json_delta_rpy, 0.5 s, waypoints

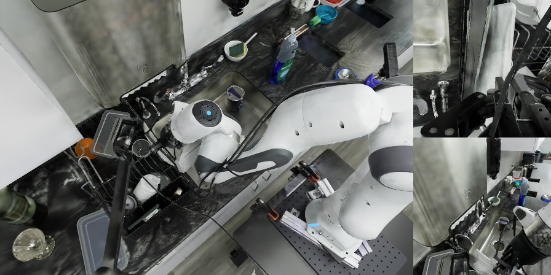R 545 350 376, 43 25 -86, -11 97 23, 6. Camera 139 476 1204, 35 -29 -89, -64 -77 0

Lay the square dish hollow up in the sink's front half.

{"arm": {"position": {"x": -14.1, "y": -1.3, "z": 70.0}, "rotation": {"roll": -0.1, "pitch": -0.1, "yaw": 0.2}, "grip": 0.00}}
